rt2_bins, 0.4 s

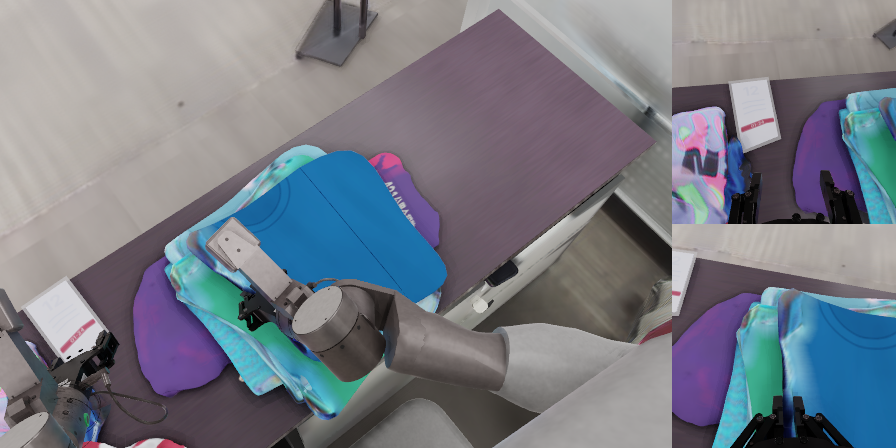R 428 -24 102, 63 12 -76, 19 -98 0, 9. L 466 194 171, 62 -18 -76, -12 -98 14, 56. Camera 125 59 943, 34 -26 -90, -61 -79 0

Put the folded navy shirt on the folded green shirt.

0 126 145 113 128 128 128 255 128 128 128 128 128 128 52
